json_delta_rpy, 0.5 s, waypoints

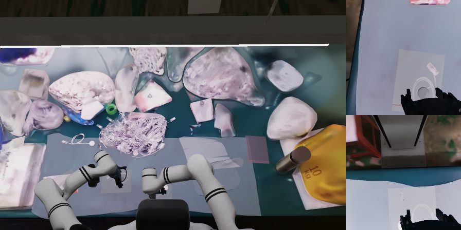R 217 42 24, 0 -1 -100, 2 100 -1, 64. L 288 223 23, 0 0 -100, 98 19 0, 63. Camera 24 -42 1283, 44 0 -90, -1 -100 0

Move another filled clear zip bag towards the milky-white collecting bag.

{"right": {"position": {"x": 0.1, "y": 0.3, "z": 1.8}, "rotation": {"roll": 0.1, "pitch": 0.1, "yaw": 0.0}}, "left": {"position": {"x": -0.6, "y": -0.3, "z": -1.7}, "rotation": {"roll": 0.0, "pitch": 0.2, "yaw": -0.1}, "grip": 1.00}}
